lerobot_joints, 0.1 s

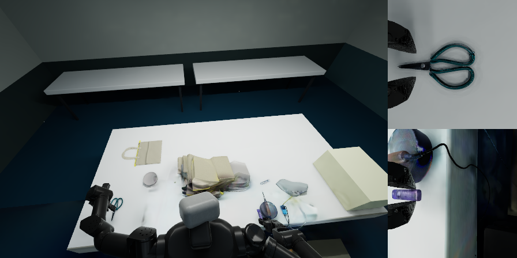R joints 95 -49 -47 -128 116 -20 5, 153 -481 54, 47 2 -89, -3 100 0, 20. L joints -43 68 -48 -57 22 67 -54, 319 675 62, -5 1 -100, -7 -100 -1, 42. Camera -70 12 1349, 68 -4 -73, -9 -100 -3
{"right_j1.pos": 95.2, "right_j2.pos": -49.0, "right_j3.pos": -47.0, "right_j4.pos": -128.0, "right_j5.pos": 116.2, "right_j6.pos": -19.7, "right_j7.pos": 4.5, "right_grip.pos": 22, "left_j1.pos": -42.8, "left_j2.pos": 68.2, "left_j3.pos": -48.4, "left_j4.pos": -56.6, "left_j5.pos": 22.0, "left_j6.pos": 67.2, "left_j7.pos": -54.1, "left_grip.pos": 45}

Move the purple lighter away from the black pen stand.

{"right_j1.pos": 97.2, "right_j2.pos": -47.1, "right_j3.pos": -50.8, "right_j4.pos": -130.3, "right_j5.pos": 115.2, "right_j6.pos": -21.3, "right_j7.pos": 3.6, "right_grip.pos": 8, "left_j1.pos": -42.8, "left_j2.pos": 68.2, "left_j3.pos": -48.4, "left_j4.pos": -56.6, "left_j5.pos": 22.0, "left_j6.pos": 67.2, "left_j7.pos": -54.1, "left_grip.pos": 45}
